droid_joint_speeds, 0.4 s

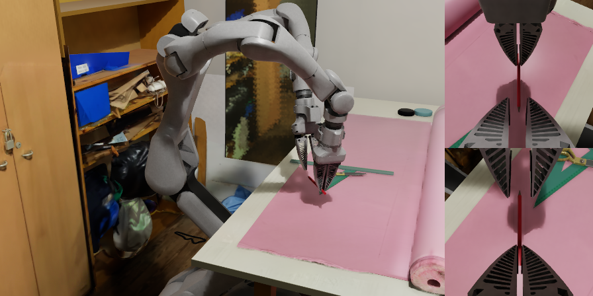R joints 50 -30 -145 -98 48 -8 48, 333 -110 86, -9 19 -98, 90 44 0, 7. L joints -43 41 122 -124 -112 43 16, 285 -10 121, 18 -35 -92, -90 -44 0, 33. Base. Camera 390 -1768 820, -22 91 -34, 97 24 0

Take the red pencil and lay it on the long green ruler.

[0.00, 0.00, 0.00, 0.00, 0.00, 0.00, 0.00, 1.00, 0.10, -0.10, 0.00, 0.10, 0.04, -0.05, 0.02, 0.71, 0.000, 0.000, 0.000]
